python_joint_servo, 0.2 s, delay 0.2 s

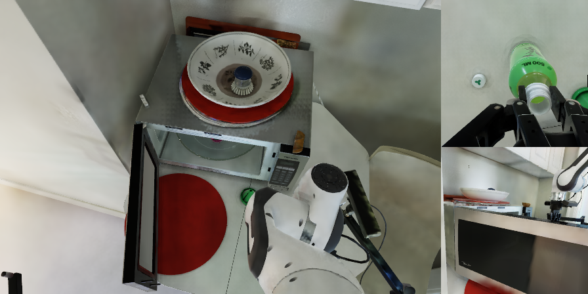R joints -9 3 -21 -138 0 142 -1, 428 -245 194, 0 0 -100, 50 87 0, 27. Camera 226 -11 1039, 50 -6 -86, -13 -99 0
arm.servo_j([-0.151, 0.056, -0.372, -2.411, 0.008, 2.474, -0.016])
arm.gripper.move(0.027)

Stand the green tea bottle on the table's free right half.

arm.servo_j([-0.148, 0.051, -0.376, -2.413, 0.001, 2.467, -0.009])
arm.gripper.move(0.058)
